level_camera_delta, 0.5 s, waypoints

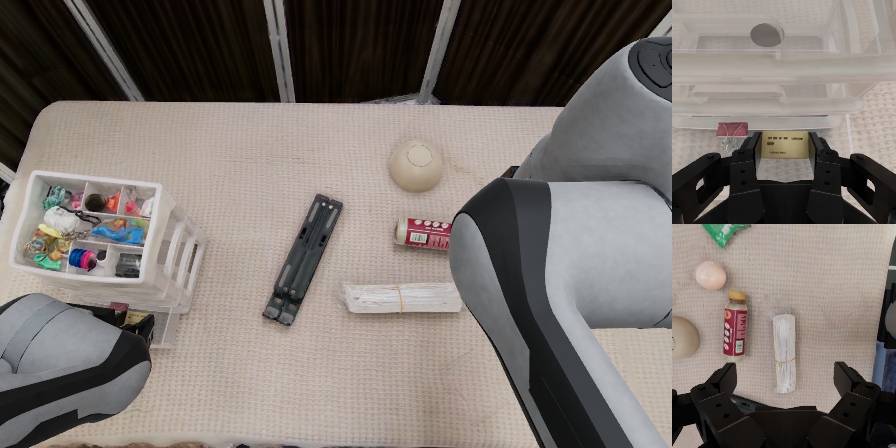R 203 532 179, 0 100 0, -1 0 -100, 85. L -367 778 131, 8 85 52, 99 -2 -13, 40. Camera 839, -1 93 37, 100 1 0

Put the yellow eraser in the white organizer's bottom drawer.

L493522512503499501460
